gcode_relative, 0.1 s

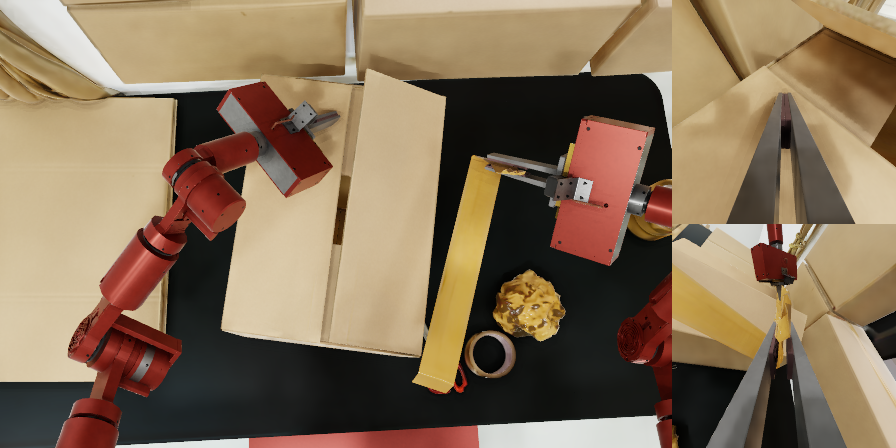R 522 -161 407, 42 79 -45, 84 -14 53, 6. L 646 54 263, 44 -60 -67, -81 -58 -1, 0. Camera 285 60 1221, 20 -1 -98, -4 -100 0

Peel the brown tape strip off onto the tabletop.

T1 G91 G1 X-12.1 Y-29.8 Z-2.5 A-0.3 B2.2 C-3.1 S0.0
